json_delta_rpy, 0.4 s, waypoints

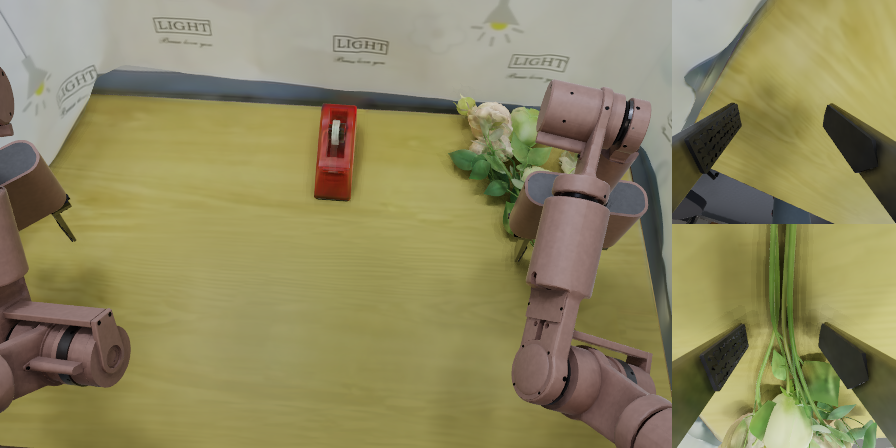R 502 -311 25, 0 0 -100, 6 100 0, 70. L 425 419 87, 1 1 -100, 65 -76 0, 82. Camera 66 -31 903, 47 4 -88, 8 -100 0

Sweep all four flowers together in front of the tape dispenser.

{"right": {"position": {"x": -1.0, "y": 2.5, "z": -3.6}, "rotation": {"roll": 0.0, "pitch": 0.0, "yaw": 0.6}}, "left": {"position": {"x": 0.1, "y": -0.1, "z": 0.2}, "grip": 0.99}}
